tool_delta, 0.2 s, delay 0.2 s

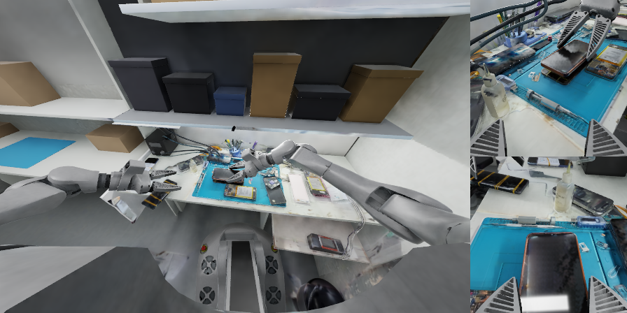R -31 557 481, -77 61 16, 14 -9 99, 77. L -292 513 406, 70 56 45, 50 7 -86, 93. Base. Camera 590, 0 66 75, 100 1 0

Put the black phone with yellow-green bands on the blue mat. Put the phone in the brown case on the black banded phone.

R485506499500500500486 L442499440528491475501 B500500500
